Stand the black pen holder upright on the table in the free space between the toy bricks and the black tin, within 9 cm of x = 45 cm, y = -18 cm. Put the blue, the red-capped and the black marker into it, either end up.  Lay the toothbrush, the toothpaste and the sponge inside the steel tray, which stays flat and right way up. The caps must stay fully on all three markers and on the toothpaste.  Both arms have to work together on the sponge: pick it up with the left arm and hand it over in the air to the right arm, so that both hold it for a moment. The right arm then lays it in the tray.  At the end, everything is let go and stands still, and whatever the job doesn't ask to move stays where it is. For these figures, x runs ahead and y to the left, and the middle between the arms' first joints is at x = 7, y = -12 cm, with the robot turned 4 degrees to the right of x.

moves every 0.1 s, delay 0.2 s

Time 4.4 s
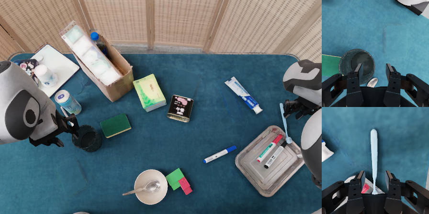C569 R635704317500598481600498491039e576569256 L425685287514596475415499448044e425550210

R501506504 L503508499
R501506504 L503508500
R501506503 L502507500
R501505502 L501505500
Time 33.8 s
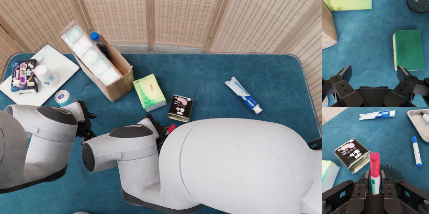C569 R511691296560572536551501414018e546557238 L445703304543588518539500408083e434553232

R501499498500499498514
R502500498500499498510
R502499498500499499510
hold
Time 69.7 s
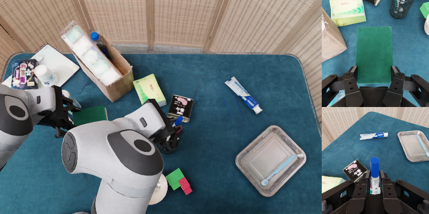C569 R514656293560572535551499414016e538556183 L437677303546588511522500403054e427551204

R501498499
R501498499
R501498499
R501498499
R501498499
R502498499
R502498499
R502498499
R501498499
R501499499
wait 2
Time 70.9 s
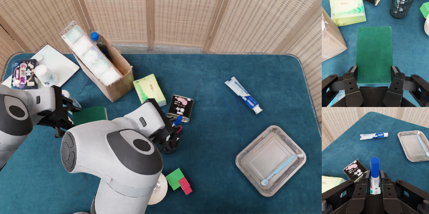C569 R514655294561571536551500414016e538556183 L436677303546588511523500403054e427551204

R501502499
R501502499
hold
hold
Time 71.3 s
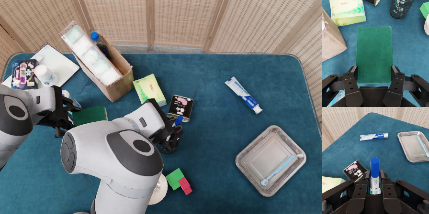C569 R514655293561571536551500414016e537556183 L436677303546588510522500403054e427551204

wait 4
R496514500501499500490
R493528500
R491540500
R491549500
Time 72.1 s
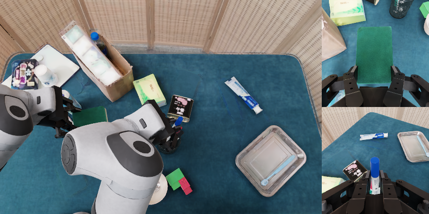C569 R514657293561570537552500415016e537556184 L436678303546588510522499403054e427550205

R491553501498501502490
R489554501496501503490
R488554501496502504490
R486549501496502505490
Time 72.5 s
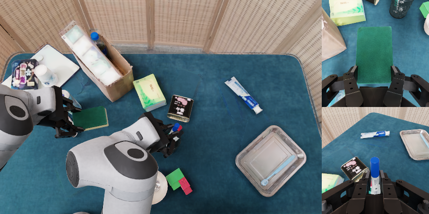C569 R513669291563566540553501415016e533556192 L436678303546588510522499403054e427550205

R484539501495502507490
R482533502495503508490e487504529
R483529504498502507490e472511504
R487525504500502505490
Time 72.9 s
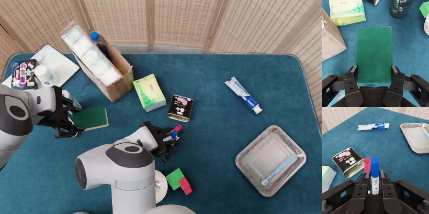C569 R513682290563567539553498415016e531555205 L436678303546588510522499403054e427550205

R492522502501502502490
R494514503
R495507504
R494503504
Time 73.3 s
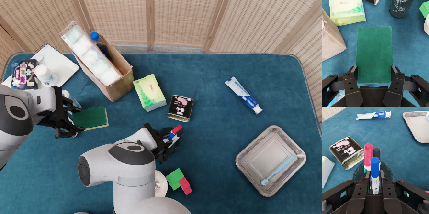C569 R510690289561570537553499415016e525557206 L436678303546588510522499403054e427550205

R493501504499502503490
R492501503499502504514
R492501503499502504513
R493500503499502503513
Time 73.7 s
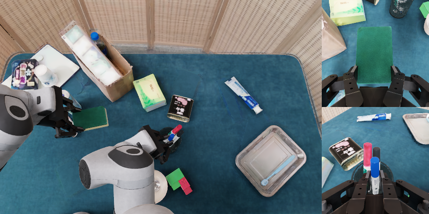C569 R511691289562569538553499415016e521559204 L436678303546588510522499403054e427550205

R494498503499501502505
R495498503
R497499501
hold
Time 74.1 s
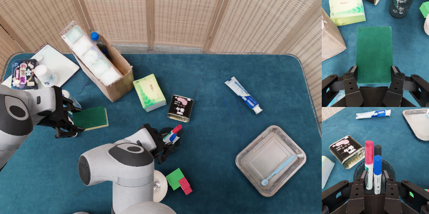C569 R509691290561570537551500414028e521559204 L436678303546588510522499403054e427550205

hold
hold
hold
hold
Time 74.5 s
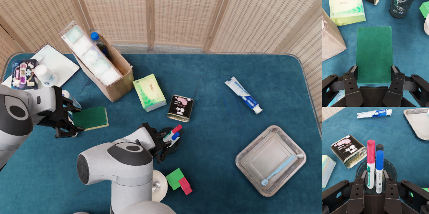C569 R509691290560571537552500414028e521559204 L436678303546588510522500403054e427550205

R497494496
R492489494
R489482491
R486476489
R487472489499501502500
R489472489498501504500
R495477491496503508505
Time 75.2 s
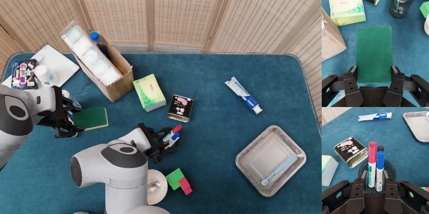C569 R505686289562569538552500415028e525557205 L436678303546588510522500403054e427550205

R497482493496504511505e540486504
R498486492493506518505e526493474
R496483495492508525509e512499440
R496471502494510529509e502502410
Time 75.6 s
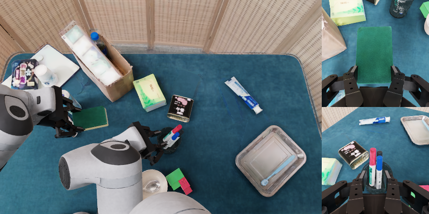C569 R504680286560573534551498414033e538553213 L436678303546588510522500403054e427550205

R495463507496511532518e494504392
R493457509496513535509e489505382
R490454509494514538518e484505378 L506498499500501500490
R488450512494515540509e480506378 L511496498500503500490
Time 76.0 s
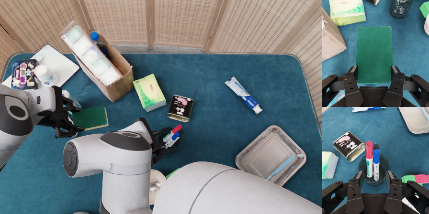C569 R502679286551582525545500411051e549552219 L436678303546588510523500403054e427550205

R487448516495515540519e475507383 L516494497500504500490
R487449518496514538510e468507390 L520493495500505500490
R490456516497512533517e460508401 L521491494500505500490
R489468509497510528509e451508415 L521489493500505499490
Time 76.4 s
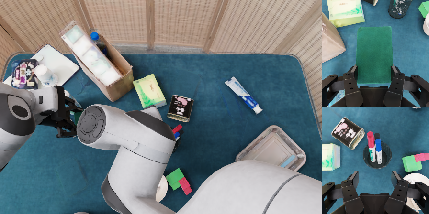C569 R497671288526596513533503406065e558550214 L438678303546588509520500402054e427550205

R485478504496509525515e443507427 L521488492500505499490e505501484
R483483504496508523508e439506437 L522487491499505499490e505502483
R483484506496508522507e438505444 L522487490499505499490
R483483507496508523500e440504449 L520487490499504499490
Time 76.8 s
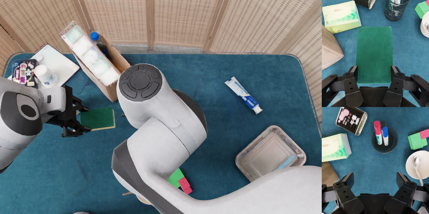C569 R492661293496600505520506402081e566550208 L444677302546589507514501401054e428550204

R482484508495508523500e441503455 L519486490499503498490
R481485509495508522500e443502461 L520486489499503498490
R488489506498506515500e443502462 L516488490
R488496506498505512500e443501468 L516489490499502499490
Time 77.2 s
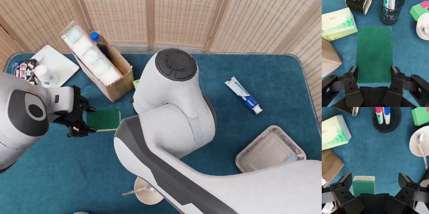C569 R485657296469595499509502400085e566550207 L449675301546589505508501400054e429551202

R486501504498505511500e444501473 L515490490
R486505504498504511500e444500477 L516490490498502499490
R492506503499503506500e445501476 L513491490
R495508502e447501476 L511491491
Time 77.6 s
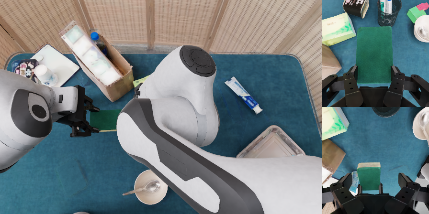C569 R481655298455589499503500400085e565550208 L452673301546589504505502400054e429551201

R496507501e449501476 L510491491
R494507500e450501477 L510491491498501499490
R494507500e451501478 L511491491
R493508499e452501479 L512491491
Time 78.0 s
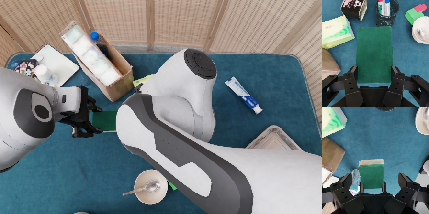C569 R480658299454589498502499400085e563550210 L454673300546589503503501400054e429551200

R493507499e454501478 L510491492
R494505499e455501477 L508492492
R495502499e457501476 L507492492
R495500499e459501475 L506493493
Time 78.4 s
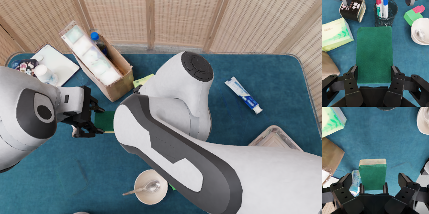C569 R479660299454589499501499400085e561550211 L456672300546589502502501400054e429551200

R495498499e459501474 L505493493
R495498499e460501474 L505493493
R496498499e460501474 L504494494
R498499499e460501474 L502496495
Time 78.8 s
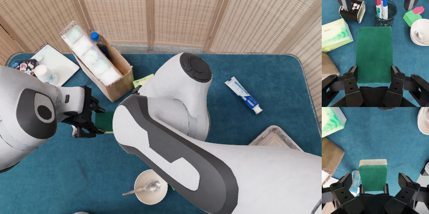C569 R478660299454589499502500400085e561550211 L457672299547588501502500400054e429551199

Re460501474 L500498496
Re460501474 L499501497
Re460501474 L498502499
Re460501473 L498502500
